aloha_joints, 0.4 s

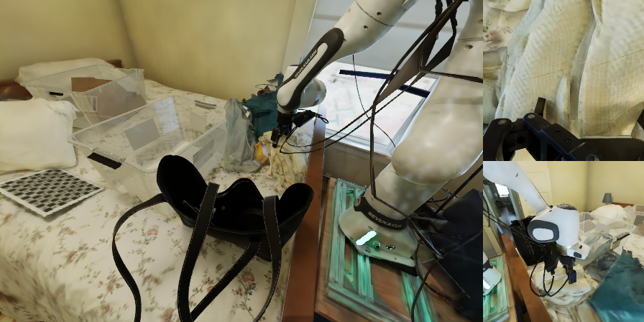R joints -32 11 -3 -143 1 152 -20, 388 -270 140, 0 0 -100, 25 97 0, 85. Camera 256 481 603, 31 -72 -62, -89 -44 6
[-0.555, 0.196, -0.056, -2.493, 0.011, 2.661, -0.347, 0.97]

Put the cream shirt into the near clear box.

[-0.551, 0.191, -0.061, -2.497, 0.012, 2.662, -0.349, 0.26]
